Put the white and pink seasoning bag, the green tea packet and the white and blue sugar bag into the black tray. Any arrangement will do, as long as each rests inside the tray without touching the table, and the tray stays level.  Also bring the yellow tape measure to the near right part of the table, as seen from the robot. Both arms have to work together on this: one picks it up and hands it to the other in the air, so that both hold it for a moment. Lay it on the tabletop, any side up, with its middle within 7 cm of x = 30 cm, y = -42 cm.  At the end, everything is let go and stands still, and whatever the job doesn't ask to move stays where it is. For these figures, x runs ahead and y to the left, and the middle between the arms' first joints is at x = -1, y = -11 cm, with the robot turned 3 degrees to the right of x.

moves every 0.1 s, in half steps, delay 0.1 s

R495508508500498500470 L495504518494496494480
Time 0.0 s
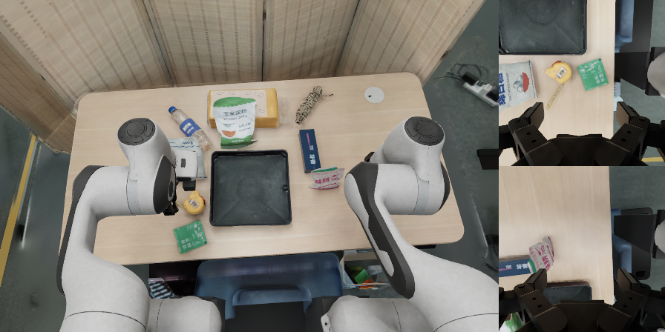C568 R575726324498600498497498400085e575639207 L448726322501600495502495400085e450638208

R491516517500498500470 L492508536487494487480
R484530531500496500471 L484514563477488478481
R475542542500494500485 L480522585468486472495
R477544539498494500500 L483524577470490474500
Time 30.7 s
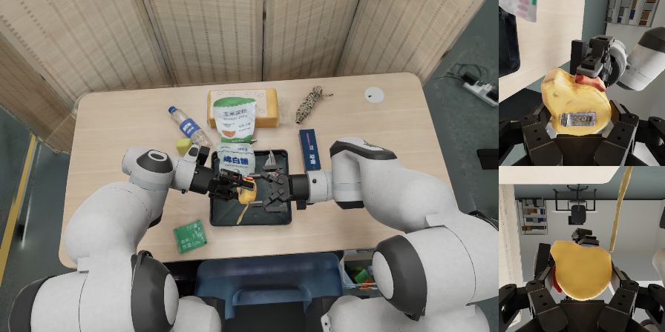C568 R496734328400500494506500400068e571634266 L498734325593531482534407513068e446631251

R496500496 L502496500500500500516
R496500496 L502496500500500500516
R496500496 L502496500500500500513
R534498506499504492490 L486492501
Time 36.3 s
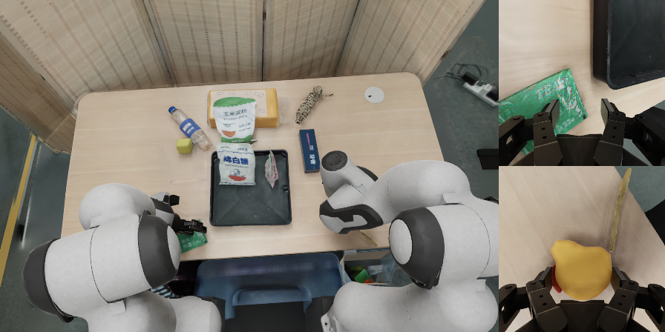C568 R577793328528595485456499410068e580638276 L454792311555584500584445500050e445634267

R535506512 L489528491500506506500
R535506512 L487526489500506506500
R532506508 L489524489500506506500
R522506503 L489524489500506506500
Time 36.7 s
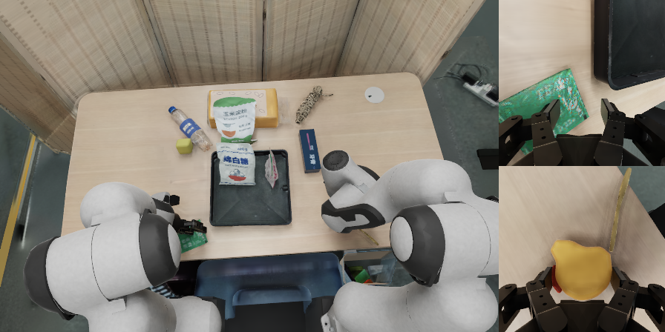C568 R579794329530594485455500411068e581638276 L454792311555584500584445499050e445635268

R512504501 L489520489500504504500
R504502498 L491516491
L492510493
L494506496
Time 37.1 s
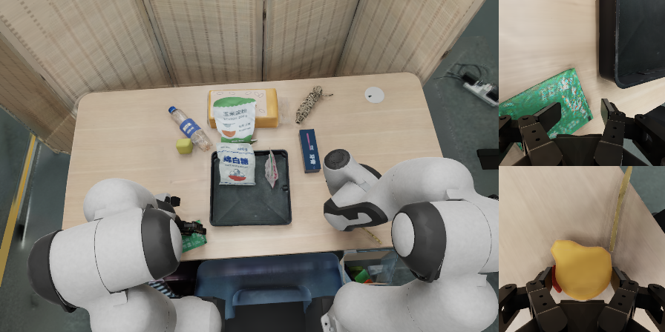C568 R581794330531594485455500411068e582639277 L453794310553585499585447498050e445635270

L496502498
hold
L500496502
L500496502
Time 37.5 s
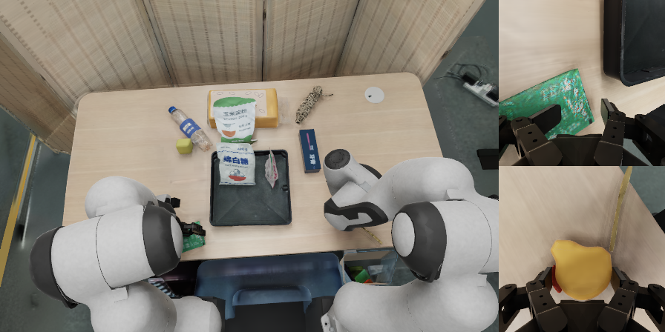C568 R581794330531594485455500411068e582639277 L453796309553585498585447498050e445636271

L500496502
L500496502
L500496502
L500496502
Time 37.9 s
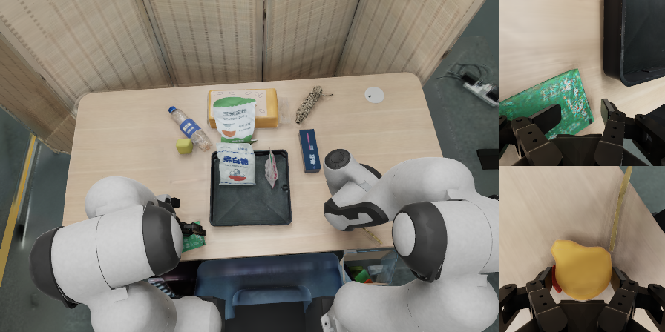C568 R581794330531594485455500411068e582639277 L452796309553585499585447498050e445636271

L500496502
L500496502
R498500498500500500518 L481494491
R498500498500500500518 L461494479
R498500498500500500518 L440494466
R498498498500500500514 L427494453
